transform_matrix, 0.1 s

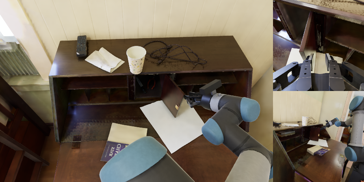R 618 -268 196, 65 39 -65, 51 -86 -1, 26. Camera 149 -4 877, 59 -1 -80, -2 -100 0
matrix: 0.557 0.513 0.654 0.618 0.328 -0.859 0.394 -0.268 0.764 -0.005 -0.646 0.196; gripper: 0.026

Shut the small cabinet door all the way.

matrix: 0.563 0.494 0.662 0.608 0.316 -0.869 0.380 -0.246 0.763 -0.004 -0.646 0.196
